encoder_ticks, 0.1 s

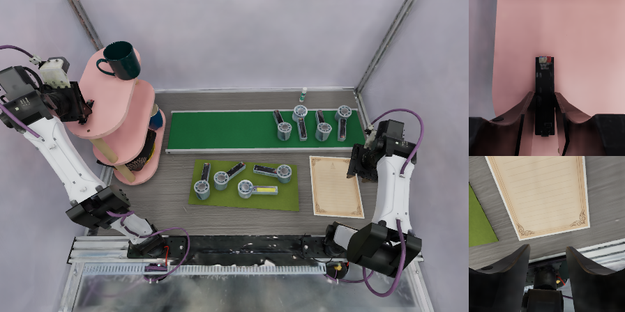R joints -22 67 66 -69 -2 -4, 197 -377 184, 32 -9 -94, -30 -96 0, 43. L joints 38 92 123 -74 28 22, 325 470 384, 79 1 -61, 3 -100 3, 22. Camera -166 16 966, 49 2 -87, 0 -100 -2
1802,2808,2793,1260,2029,2006,43,2476,3100,3444,1211,2371,2303,22

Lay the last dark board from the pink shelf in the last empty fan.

1802,2808,2793,1260,2029,2006,43,2300,2988,3394,1255,2198,2165,8
